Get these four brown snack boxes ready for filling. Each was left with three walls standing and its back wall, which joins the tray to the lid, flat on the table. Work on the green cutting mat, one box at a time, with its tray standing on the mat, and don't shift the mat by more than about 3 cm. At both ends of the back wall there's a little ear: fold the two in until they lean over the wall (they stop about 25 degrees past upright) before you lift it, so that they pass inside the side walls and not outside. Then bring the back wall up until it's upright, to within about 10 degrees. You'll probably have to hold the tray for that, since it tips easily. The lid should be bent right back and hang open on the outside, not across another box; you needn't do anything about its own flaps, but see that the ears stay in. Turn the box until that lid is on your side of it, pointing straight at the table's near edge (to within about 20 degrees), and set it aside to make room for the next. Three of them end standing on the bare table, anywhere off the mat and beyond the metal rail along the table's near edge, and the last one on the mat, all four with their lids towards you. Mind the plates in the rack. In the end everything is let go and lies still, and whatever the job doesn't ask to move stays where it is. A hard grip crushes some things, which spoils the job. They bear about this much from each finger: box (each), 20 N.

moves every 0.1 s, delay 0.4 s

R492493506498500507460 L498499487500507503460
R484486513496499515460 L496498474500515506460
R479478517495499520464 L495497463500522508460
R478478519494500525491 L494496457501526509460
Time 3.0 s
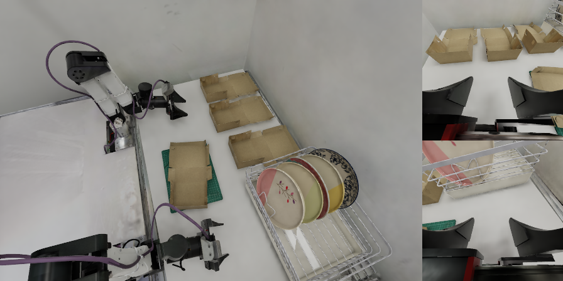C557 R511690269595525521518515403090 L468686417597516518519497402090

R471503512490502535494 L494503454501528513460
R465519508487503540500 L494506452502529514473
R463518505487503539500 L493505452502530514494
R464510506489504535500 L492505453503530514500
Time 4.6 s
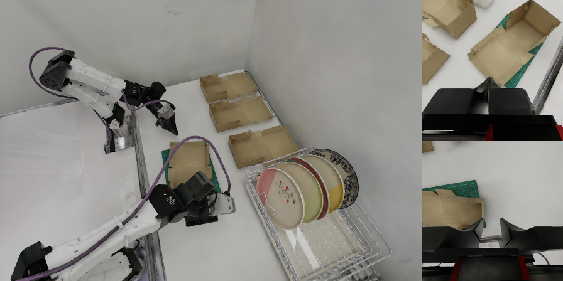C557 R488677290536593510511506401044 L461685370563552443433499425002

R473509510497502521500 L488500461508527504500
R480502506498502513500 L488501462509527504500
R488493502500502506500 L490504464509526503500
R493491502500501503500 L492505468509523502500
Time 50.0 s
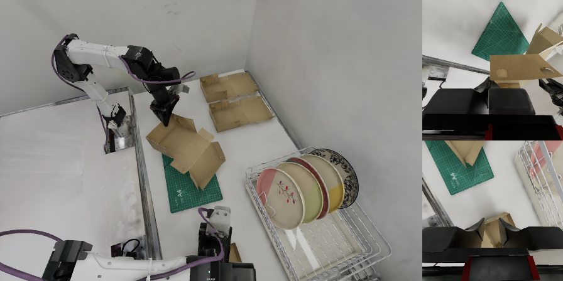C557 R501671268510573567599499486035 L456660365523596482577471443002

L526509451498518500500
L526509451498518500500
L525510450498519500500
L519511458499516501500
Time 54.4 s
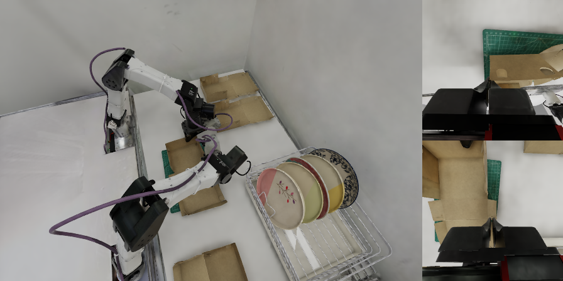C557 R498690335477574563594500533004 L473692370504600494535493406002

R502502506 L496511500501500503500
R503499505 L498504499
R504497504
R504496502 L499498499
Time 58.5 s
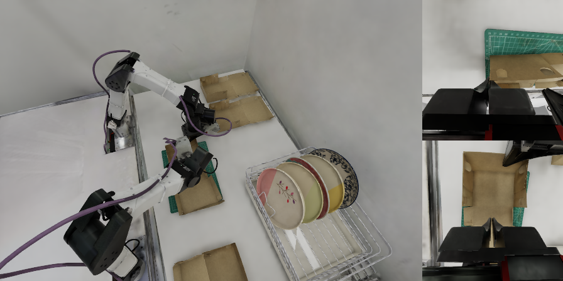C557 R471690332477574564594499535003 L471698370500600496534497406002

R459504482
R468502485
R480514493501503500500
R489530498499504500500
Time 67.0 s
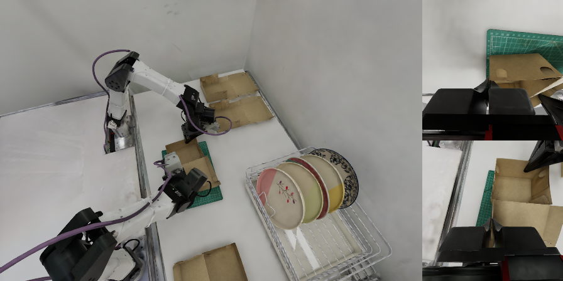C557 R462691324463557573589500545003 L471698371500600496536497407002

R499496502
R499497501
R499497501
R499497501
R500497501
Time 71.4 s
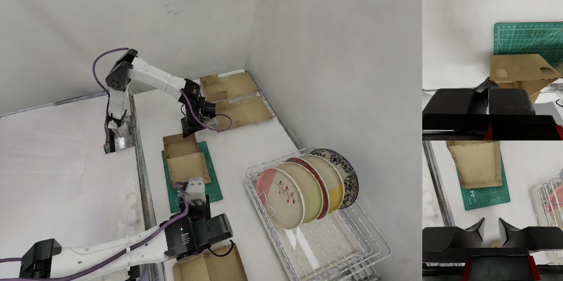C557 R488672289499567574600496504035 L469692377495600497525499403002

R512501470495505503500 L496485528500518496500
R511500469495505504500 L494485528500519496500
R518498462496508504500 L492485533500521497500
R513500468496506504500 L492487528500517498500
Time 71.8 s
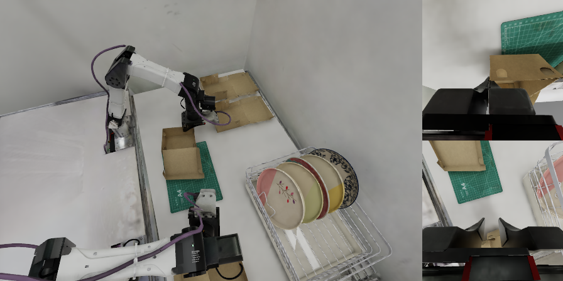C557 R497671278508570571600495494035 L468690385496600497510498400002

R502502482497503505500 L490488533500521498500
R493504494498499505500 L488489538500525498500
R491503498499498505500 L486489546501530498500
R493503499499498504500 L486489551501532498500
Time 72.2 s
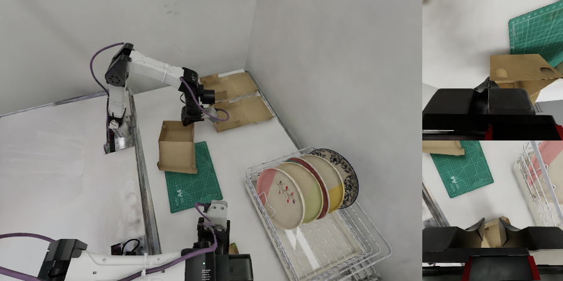C557 R502669270513572569599495487035 L468689391497600497497497400002

R493503499499499504500 L486489551501534498500
R495503499500499503500 L486489550501535498500
R496502499 L485490550502536498500
R498501499 L485490550502536498500
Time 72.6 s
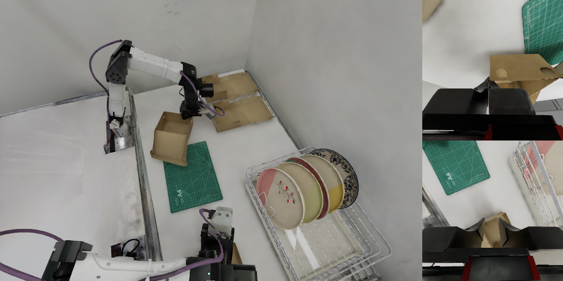C557 R503670267513573567599496486035 L466689404497600497475496403002

L486490550502536498500
L488490549502536498500
L488491549502536499500
L487491548502536499500
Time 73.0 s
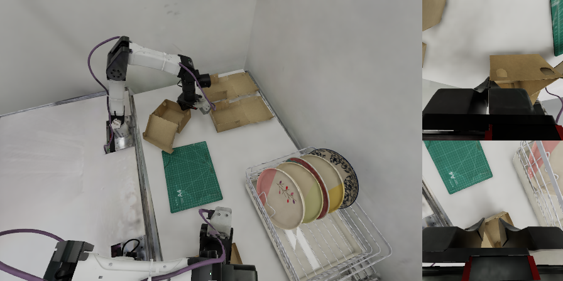C557 R502670267510573567599498487035 L463689418497600497450496414002

L487492548502536499500
L488492547502536499500
L491492534502528499500
L494500527502525499500
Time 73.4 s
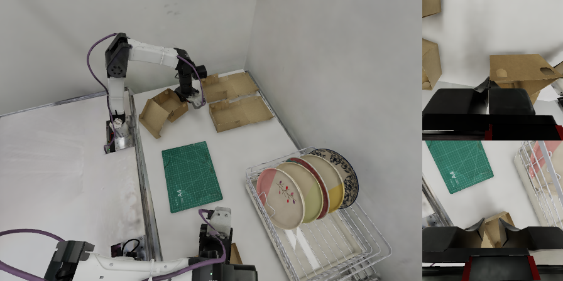C557 R502670267510574567599499487035 L461689430497600497430496429002

L496506522502521500500
L496511521502518500500
L494513520501515500500
L494515515501511501500
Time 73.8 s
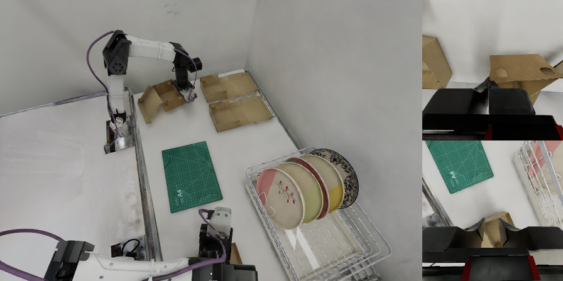C557 R502670267510574567599499487035 L458690443497600498413497451002

L495515510501508501500
L496514507501506501500
L496512506501504501500
L496512506500503501500
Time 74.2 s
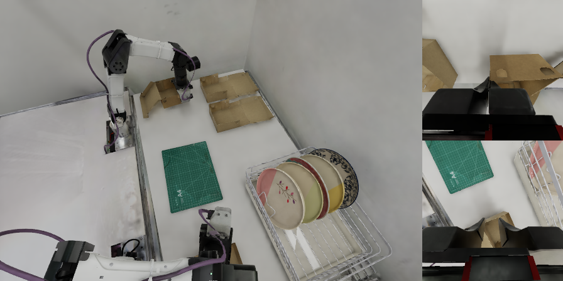C557 R502670267510573567599498487035 L457692448498600499407498463002

L495512506500503502500
L494511505500503502500
L493508505
L493505504
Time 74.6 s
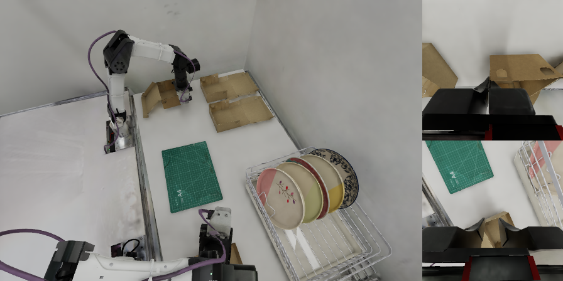C557 R502670267510573567599498487035 L458696448499600499406498466002

L493503504
L493503504
L493503504
L494503504
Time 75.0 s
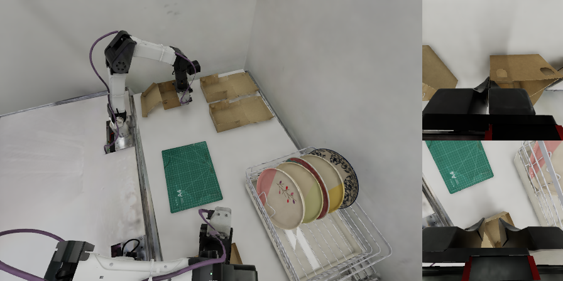C557 R502670267510573567599498487035 L458698449498600499406498467002

L496502503
L498501501
hold
hold
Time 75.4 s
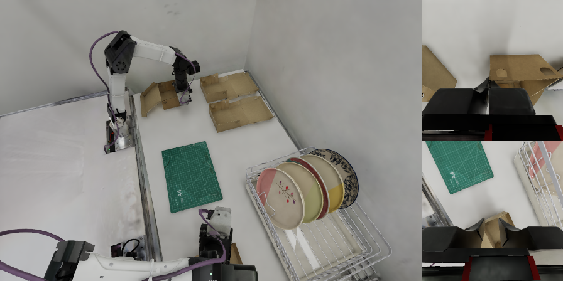C557 R502670267510573567599499487035 L457698449497600499405497468002

hold
hold
L501500499500499500527
L501500499500499500527
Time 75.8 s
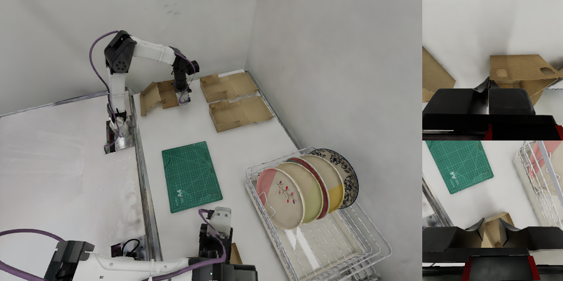C557 R502670267510573567599499487035 L456699450497600499405497469002

L501500499500499500522
L500500499
L500500499
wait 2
L500485499500496499517
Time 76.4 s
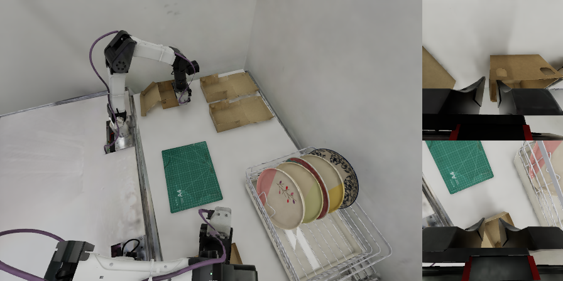C557 R502670267510573567599499487035 L456699450497600500405497469028

L500471499500493498517
L501452500501489497512
L502435501502486495500
L501443500502467496500
L497458497501450497500
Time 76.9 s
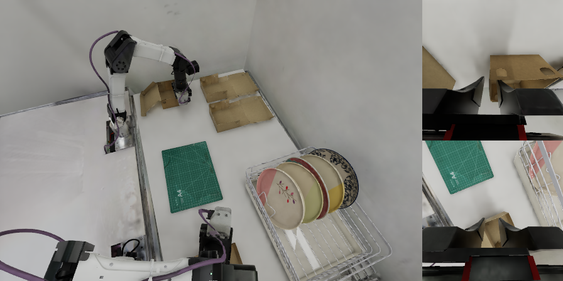C557 R502670267510573567599499487035 L456698450496600499406496467044

L495476495499436498500
L494488494498428499500
L495495495497424500500
L496496496497422499500
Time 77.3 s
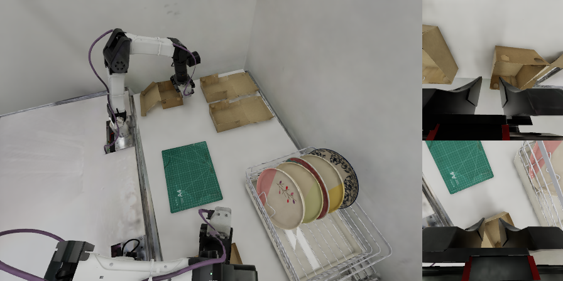C557 R502670267510573567599499487035 L458686451499600501412500452045

L498494497498421499500
L499492497499421498500
L502492497499421498500
L502493496499421498500
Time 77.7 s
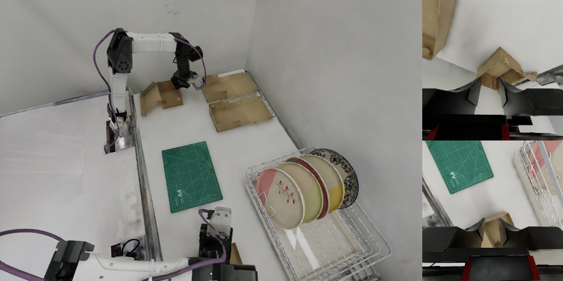C557 R502670267510573567599499487035 L457684450498600501465500406045

L503493497499421498500
L505493497500421498500
L516492488499434496500
L527490478499447495500
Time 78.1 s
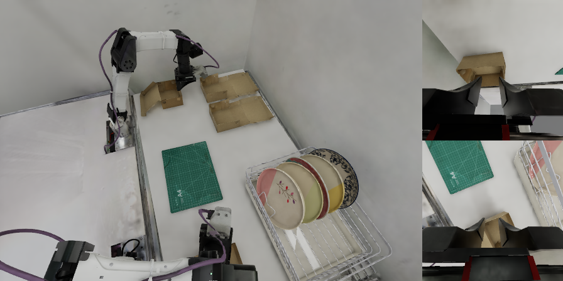C557 R502670267510573567599499487035 L455683449497600500536501407045

L535489468498459493500
L539488463498466492500
L535488467499474492500
L534486469500476492500
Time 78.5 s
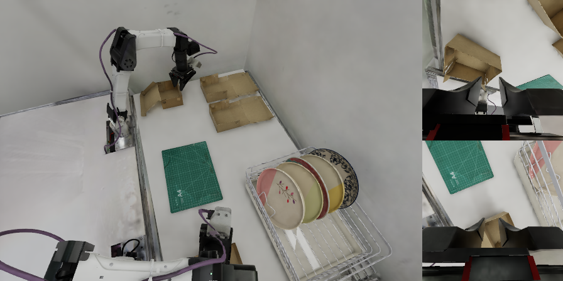C557 R502670267510573567599499487035 L457683447496600498585502448045

L536483470501476491500
L535482472502477491500
L537481469502478490500
L538481466502478490500
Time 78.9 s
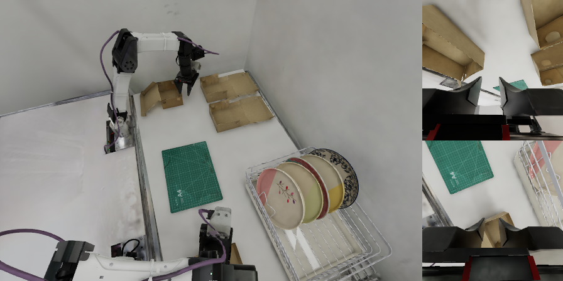C557 R502670267510573567599499487035 L466684436498600495596500471045

L538482467502478490500
L539483467502477490500
L539484467502477490500
L537484470502478490500
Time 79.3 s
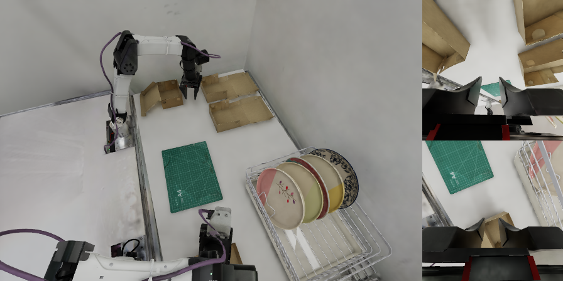C557 R502670267510573567599499487035 L475684427502600496599498490045

L529484479502482491500
L525488485502484492500
L523491490503486493500
L521493491503488493500
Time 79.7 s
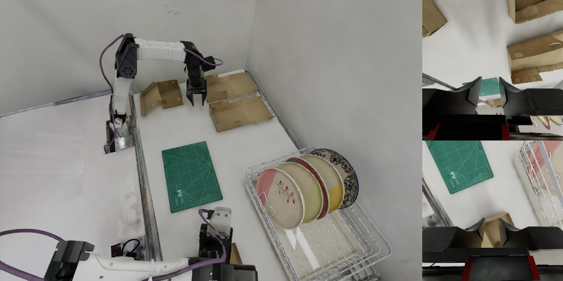C557 R502670267510573567599499487035 L485684416506600497600494508045

L520495491504490494500
L518496491503492494500
L515497494503492495500
L512499495503493496500
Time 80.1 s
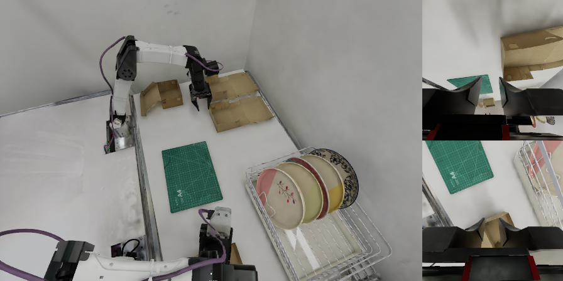C557 R502670267510573567599499487035 L490684411509600498598491520045

L511499496503494497500
L511500496503494497500
L511500496503495497500
L510500497503496497500
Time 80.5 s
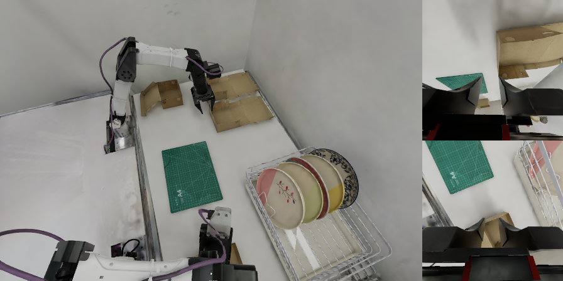C557 R502670267510573567599499487035 L494684407512599500596488526045

L507500498502498498500
L505500500502499498500
L504500501
L504500501
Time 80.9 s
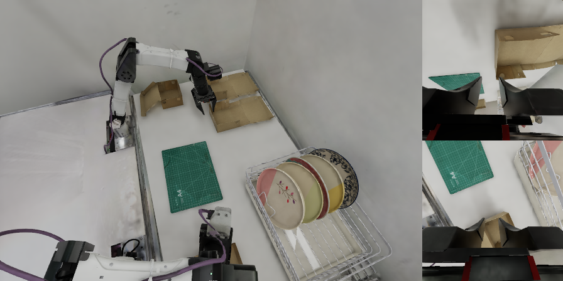C557 R502670267510573567599498487035 L496684406514599501594487530045

L504500501
L504500501
L502500501
hold
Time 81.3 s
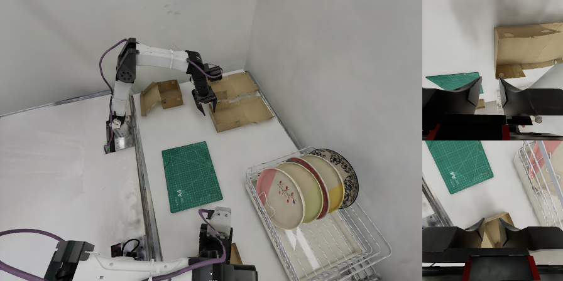C557 R502670267510573567599498487035 L496684406514599501594486530045

hold
hold
hold
hold
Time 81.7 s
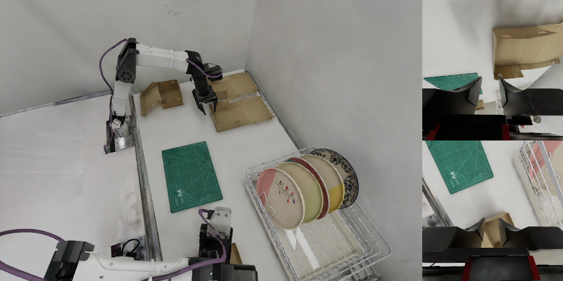C557 R502670267510573567599498487035 L497684407515599503594485531045

L504511502
L509523505
L511535505500500500495
L512543504500500501495
L510538504500500500490
L511529504501500498490
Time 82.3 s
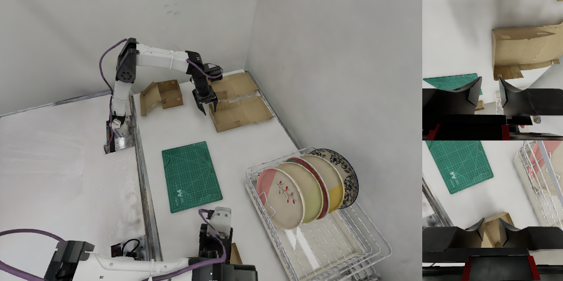C557 R502670267510573567599498487035 L498685407515599503594484531045

L509515504501500497490
L507506503501500497490
L505501503500500498490
L503501502500500499490
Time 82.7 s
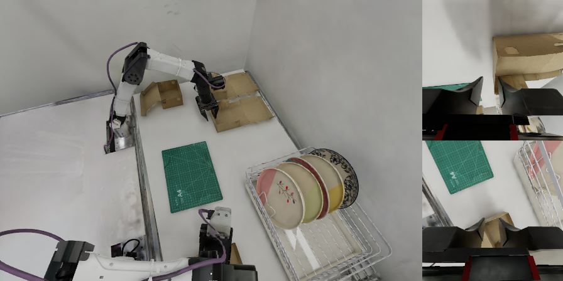C557 R502670267510573567599498487035 L499699407512599503594487531034

L501501501500500500490
L501501501500500500490
L501501501500500500492
L501501502500500500494
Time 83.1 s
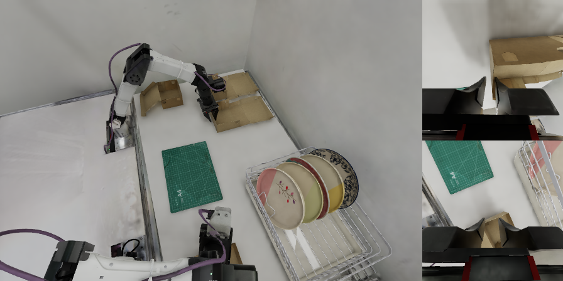C557 R502670267510573567599498487035 L501700407515599503594485531022

L500500501500500500495
L500499501500500500495
hold
hold
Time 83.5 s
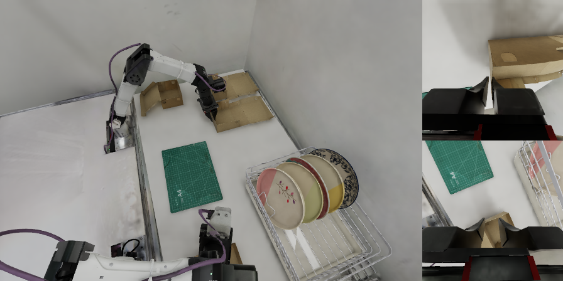C557 R502670267510573567599498487035 L501701408515599503594485531007

hold
hold
L493485495500505499500
L485471489501510498500
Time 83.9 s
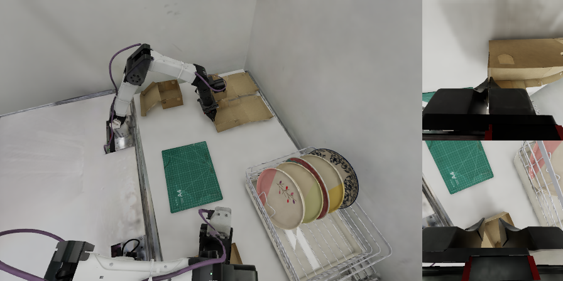C557 R502670267510573567599498487035 L501701408515599503594485531002

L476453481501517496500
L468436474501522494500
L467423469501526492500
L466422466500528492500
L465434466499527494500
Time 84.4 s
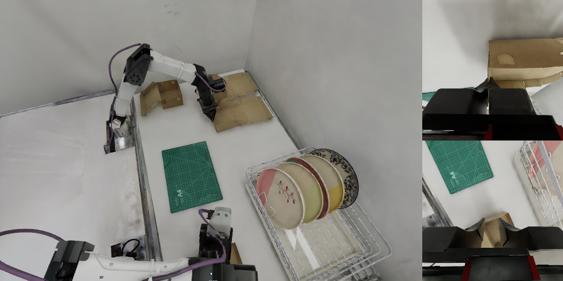C557 R502670267510573567599498487035 L498699407513599503595486527002

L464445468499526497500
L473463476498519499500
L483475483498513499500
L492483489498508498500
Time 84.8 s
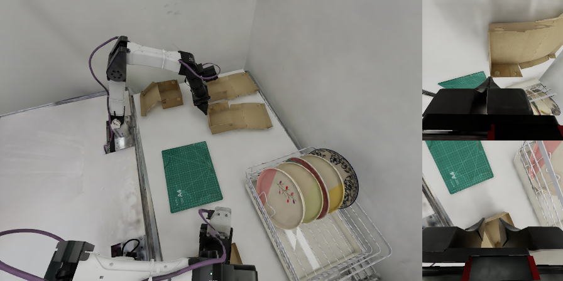C557 R502670267510573567599498487035 L491677400523597502597477506000

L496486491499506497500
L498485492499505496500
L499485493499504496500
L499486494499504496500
